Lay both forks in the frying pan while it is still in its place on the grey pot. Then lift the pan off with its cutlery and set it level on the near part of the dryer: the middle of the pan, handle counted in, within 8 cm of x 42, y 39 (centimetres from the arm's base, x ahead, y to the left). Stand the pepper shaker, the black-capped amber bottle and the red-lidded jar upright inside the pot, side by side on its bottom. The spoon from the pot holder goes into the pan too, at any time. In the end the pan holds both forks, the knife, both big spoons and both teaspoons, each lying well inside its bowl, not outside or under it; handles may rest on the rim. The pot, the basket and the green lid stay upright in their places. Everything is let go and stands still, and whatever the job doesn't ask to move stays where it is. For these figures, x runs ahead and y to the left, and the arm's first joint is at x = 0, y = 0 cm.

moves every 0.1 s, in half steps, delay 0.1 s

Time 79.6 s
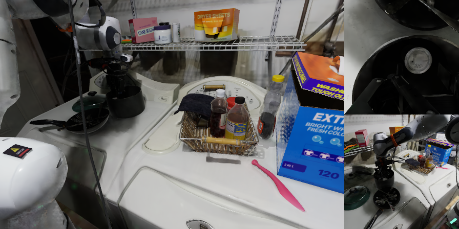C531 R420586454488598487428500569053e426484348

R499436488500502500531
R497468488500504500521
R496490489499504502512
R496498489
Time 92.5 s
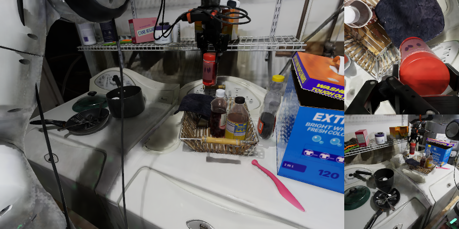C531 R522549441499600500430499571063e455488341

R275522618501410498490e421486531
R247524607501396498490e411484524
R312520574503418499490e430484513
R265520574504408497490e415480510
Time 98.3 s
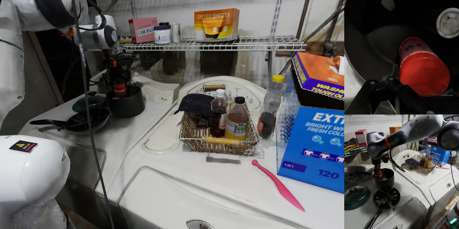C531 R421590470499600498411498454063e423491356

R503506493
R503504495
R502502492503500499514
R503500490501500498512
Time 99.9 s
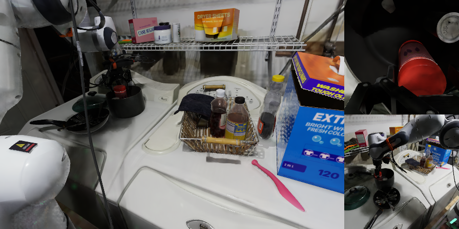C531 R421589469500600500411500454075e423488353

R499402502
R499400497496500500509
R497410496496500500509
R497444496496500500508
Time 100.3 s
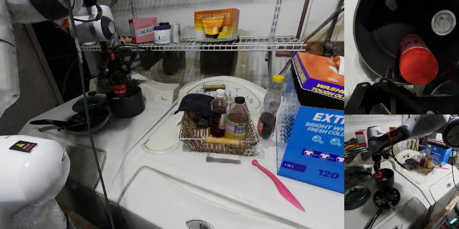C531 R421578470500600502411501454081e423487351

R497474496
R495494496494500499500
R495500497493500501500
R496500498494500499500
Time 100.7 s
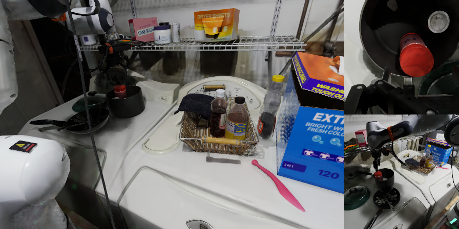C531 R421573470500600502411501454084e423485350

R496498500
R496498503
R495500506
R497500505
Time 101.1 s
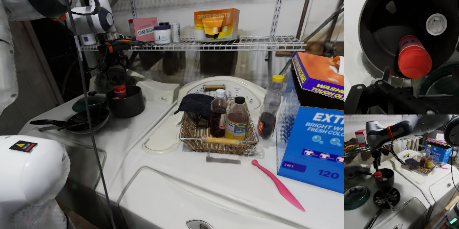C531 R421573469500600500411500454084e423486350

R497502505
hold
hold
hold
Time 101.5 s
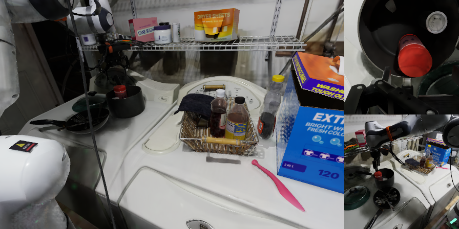C531 R421573470500600499411500454084e423487351

hold
hold
R518496495500504500500e507496495
R568490488500514500500e521490488
R641480474499528502500e543484476
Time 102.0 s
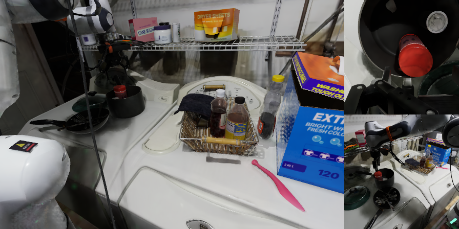C531 R422573470501600499410501456084e425486351

R722466449501544503500e566474460
R791454415501560503500e581464441
R719460423501546503500e562466445
R732458387501554503500e560460431
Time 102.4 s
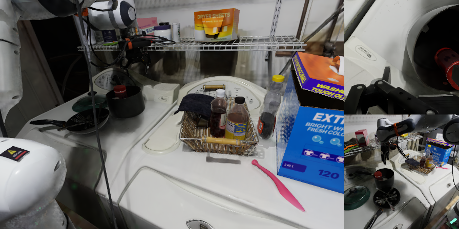C531 R455569465502600499403501476084e432485348

R743458350501562503500e554456415
R676470373502548505500e537462427
R707464331503558504500e538458412
R716460293502568505500e532456400
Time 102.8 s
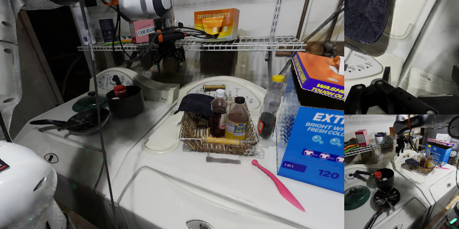C531 R494563448502600498400502505084e442482340

R650470335504552506500e519464418
R658466303505558504500e515462409
R645466285505562504500e503462406
R639466261506568505500e497462403
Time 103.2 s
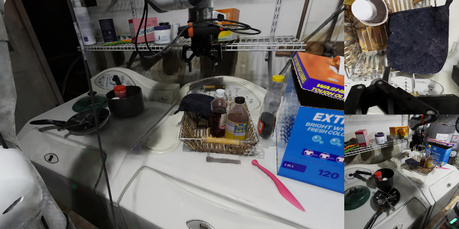C531 R526558420502600497407503536084e448478330

R587476322506548505500e490470424
R562478339507542503500e482472431
R532484373507536503500e478476445
R514490405507528503500e479480457
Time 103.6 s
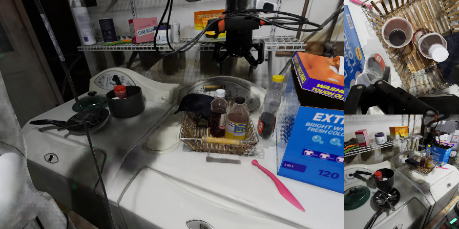C531 R547553390501600497420503560084e450475319

R497496441506518505500e479484470
R481502475506508505500
R472504498505504503500
R474506503505502503500
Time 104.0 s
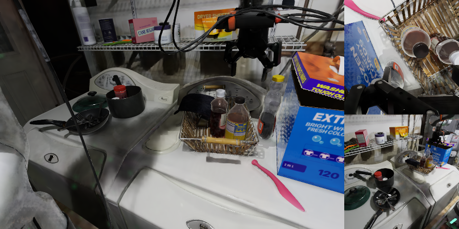C531 R551551380501600497426502567084e449474316

R477504502505502503500
R478502500505500503500
R483502499505500503500
R489500499
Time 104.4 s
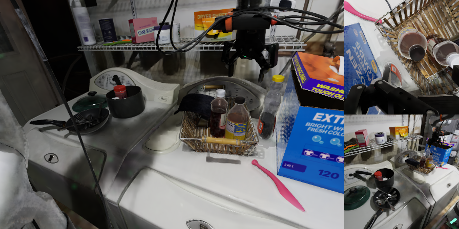C531 R548552380500600498427501568084e448473316

hold
hold
R506502501
R508502502
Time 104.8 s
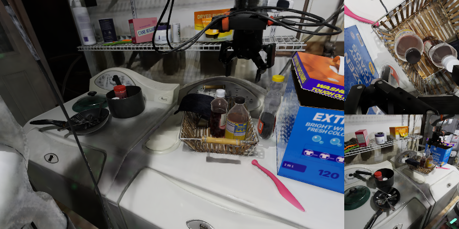C531 R547551380499600499427500568084e447472315

R506502501
R506502501
R504502500
R504502500
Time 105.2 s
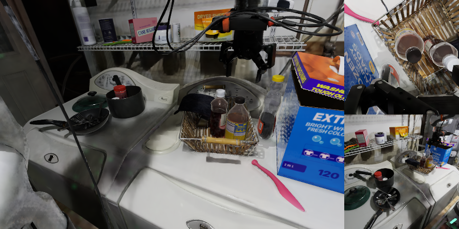C531 R547552380499600500427500568084e447472315

hold
hold
hold
hold
R503522504500500500467
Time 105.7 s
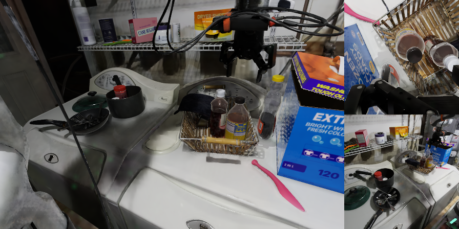C531 R547552380499600500426500568084e447472315

R503542504500500500467
R501560503500500500470
R498564499500500500480
R496558498500500500489
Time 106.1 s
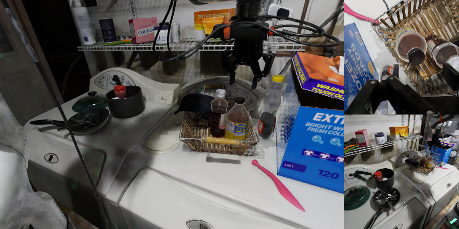C531 R548557380500600500426500568057e448473315

R496542498
R496530498
R496524498
R496520498
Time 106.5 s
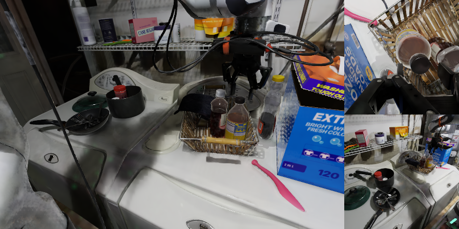C531 R548565380499600500426500568051e449474316

R496520500
R496516500
R497516501
R497516501
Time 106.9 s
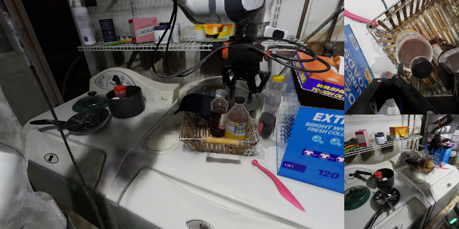C531 R548568380500600500427500568051e449474316

R497514501
R497510501
R497504501
hold
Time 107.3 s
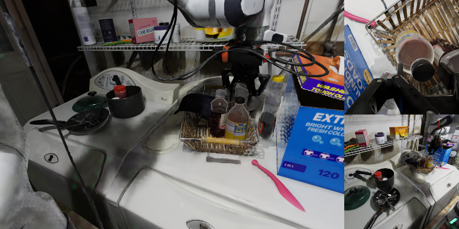C531 R548570380500600500427500568051e450474316

hold
hold
R497500501500500500460
R497500501500500500460
R497500501500500500460
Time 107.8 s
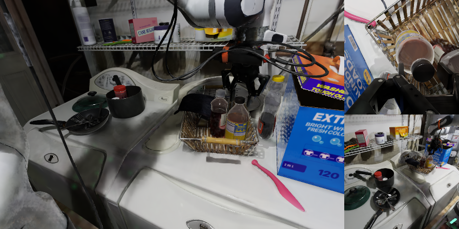C531 R548570380500600500427500568039e450474316

R497500501500500500461
R498500499500500500465
R498500499500500500466
R498500499500500500466
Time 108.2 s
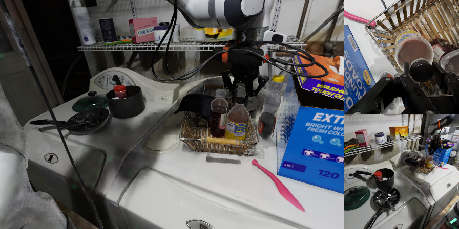C531 R548570380500600500427500568034e449474316

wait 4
R498482499
R498462499
R496424498
R496386498
R486352493
R477334487
R459336474
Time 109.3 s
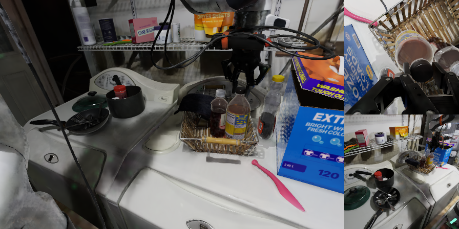C531 R546556379500600501426500568034e445472314

R444346464
R430358456
R424366450
R424374450
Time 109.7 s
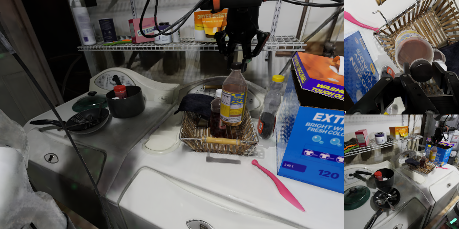C531 R538536374500600501426499568034e437469308

R424380450
R438402459
R449422467
R468450478
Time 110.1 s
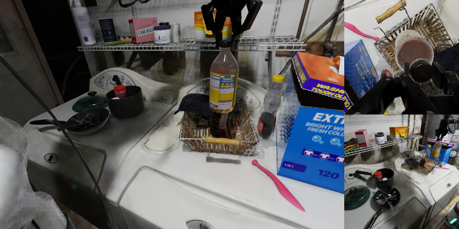C531 R528521368500600501426500568034e429467303

R484470488
R492484494
R495488496
R497486496
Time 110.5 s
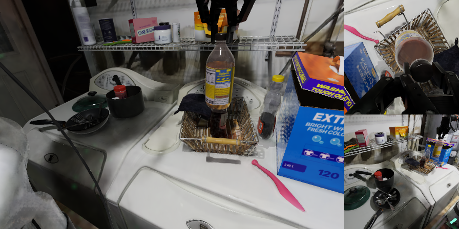C531 R526519367500600501426500567034e426467301

R497484496
R499482497
R501482498
R503486499
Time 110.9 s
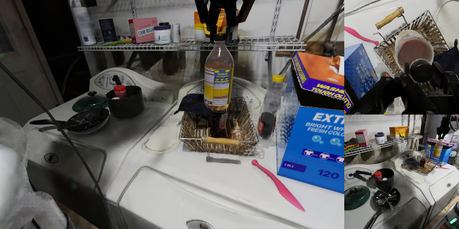C531 R526519366499600500426499567034e426467301

R504490502
R504498502
R504502502
R504504502
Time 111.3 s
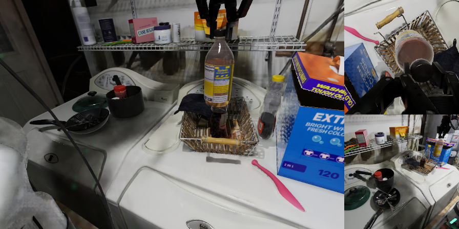C531 R525517366500600501426499567034e426467301

R504504502
R504504502
hold
hold
hold
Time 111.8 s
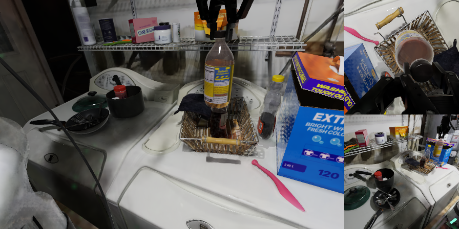C531 R526518366499600500426499568034e427467301

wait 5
R497500510e502500501
R486504542498494499490e509502509
R469508592498486499490e519502520
R445514647498476499490e531506537
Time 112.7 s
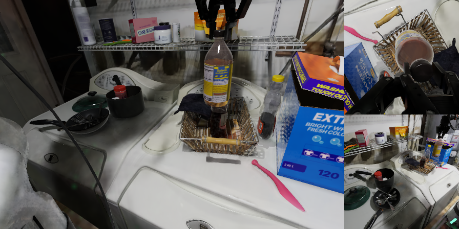C531 R525518369499600500426499567034e428467303

R419522696498470499490e538510556
R387528732499464497490e540514574
R354534754501460498490e536520588
R396526681501470498490e527516568
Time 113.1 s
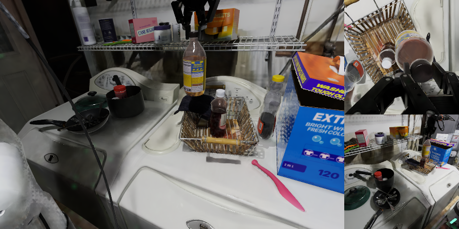C531 R506521403499600499414499552034e431468311

R374526679501470498490e519520576
R350528679502466496490e507524583
R300534695502462496490e492530596
R344528649503472495490e488524576
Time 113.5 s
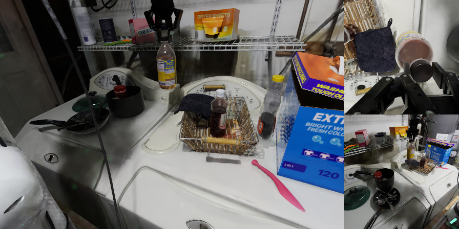C531 R485525426498600499408498538034e433471320

R324532640503472495490e476526577
R328530619503472495490e470528572
R327528606503472495490e465528568
R342526589502476496490e467526560
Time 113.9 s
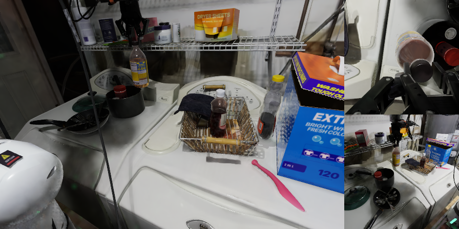C531 R449531449498600498402498521033e429475332

R390520563502484496490e475520543
R452510539504492495490e485512526
R499502521504496495490
R519496511
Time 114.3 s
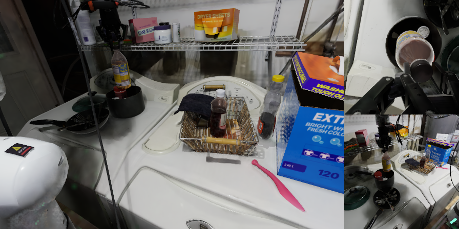C531 R433534456498600498401499514033e425477338

R521494508
R517496506
R511498505
R509500504
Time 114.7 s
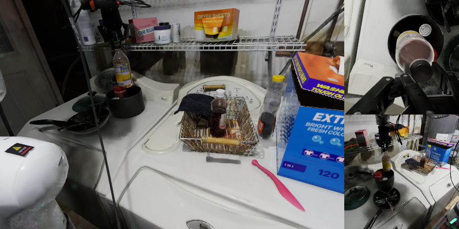C531 R435534456499600499401499515033e426477338

R504500502
hold
hold
hold
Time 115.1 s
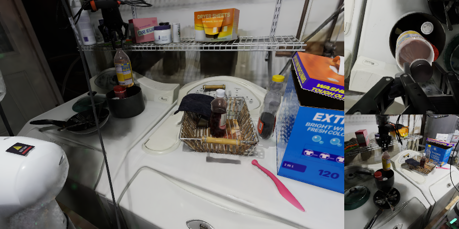C531 R435534457500600500401500514033e425477338

hold
hold
R501520498
R499538497
R500566496
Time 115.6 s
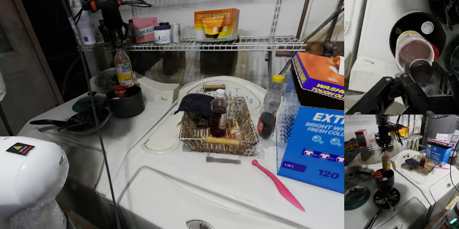C531 R435534458500600500401500513033e425477338

R499584493
R500582491
R499584488
R499586488
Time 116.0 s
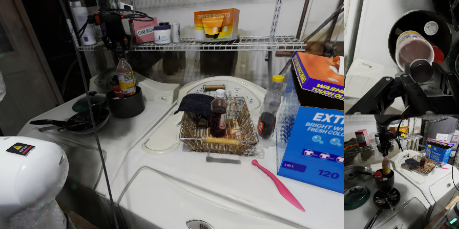C531 R435546458500600500401500513033e425477338

R499586488
R499590488
R500592491
R499578493
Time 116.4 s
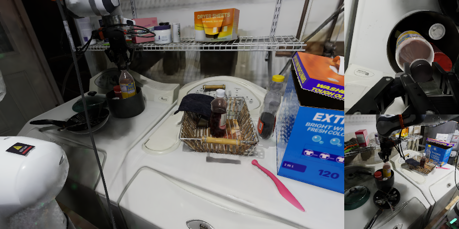C531 R435560458500600500401500513033e425477338

R501564494
R500544496
R500530496
R499516497
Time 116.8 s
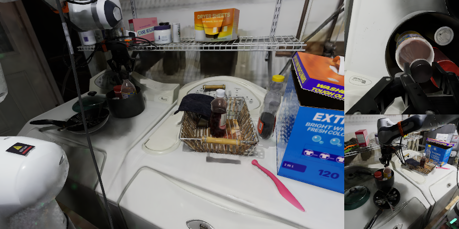C531 R435570457500600500401500513033e426478339

R499506497
R499504497
R499504497
R499506497499502502516
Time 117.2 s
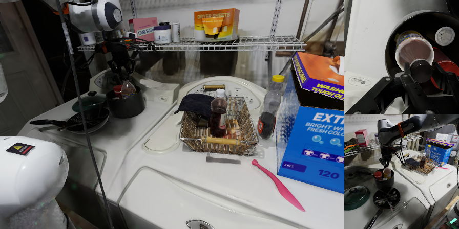C531 R435570457500600500401500513033e426478340

R499504497499502502516
R499504497499502502516
R500506496499502502511
R500506496
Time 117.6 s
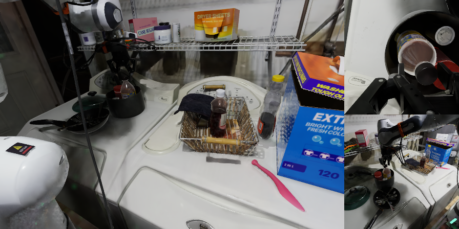C531 R435570457500600500401500513049e426478340

R500506496
R497504496
R497504496
hold
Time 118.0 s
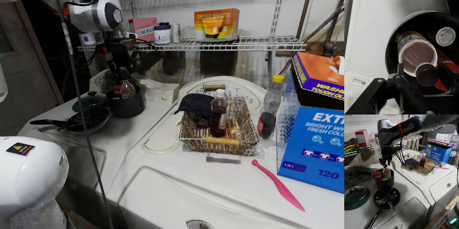C531 R436571457500600500401500513050e426478340

hold
hold
hold
R497482501
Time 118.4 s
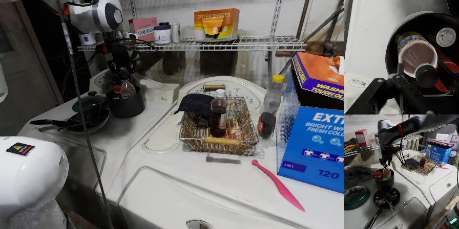C531 R436571457500600500401500513050e426478339

R497464501
R497430501
R498400499
R496378498496500500535
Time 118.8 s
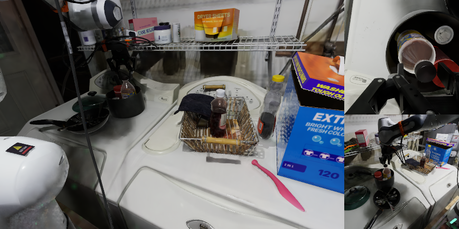C531 R436567457500600501401500514050e426477338

R496372498496500500535
R496392500496500500532
R496418500496500500523
R495454502496500500514
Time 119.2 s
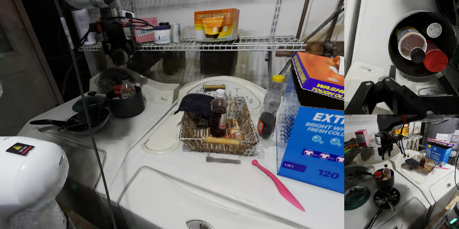C531 R436549457500600502401500514075e425476335

R495480502494500499505
R495494502494500499500
R495498502494500499500
R496496503
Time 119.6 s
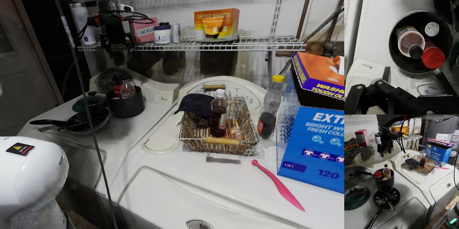C531 R436546456500600502401500514084e425476335

R496496503
R497498505
R499498506
R500500504
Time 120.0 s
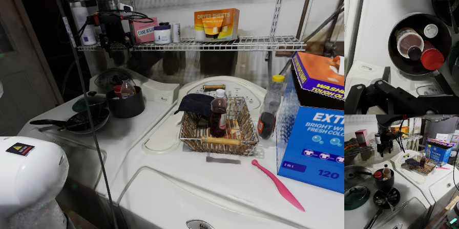C531 R435545456500600500401500514084e425476336

hold
hold
hold
hold
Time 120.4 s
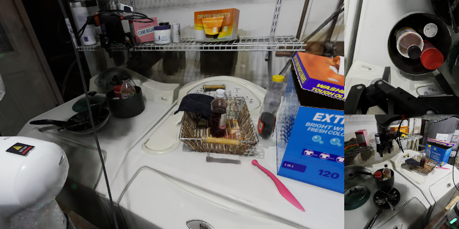C531 R435545457500600500401500514084e425477337

hold
hold
hold
hold
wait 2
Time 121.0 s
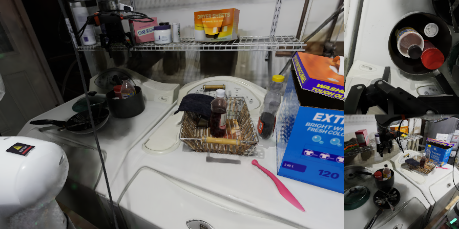C531 R435545457500600500401500514084e425477337

hold
hold
hold
hold
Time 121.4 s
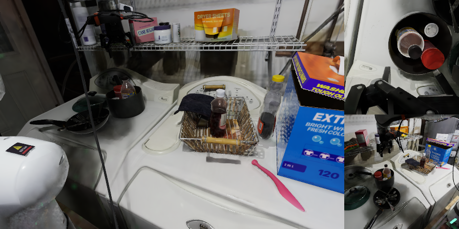C531 R435545457500600500401500514084e425477337

hold
hold
hold
hold
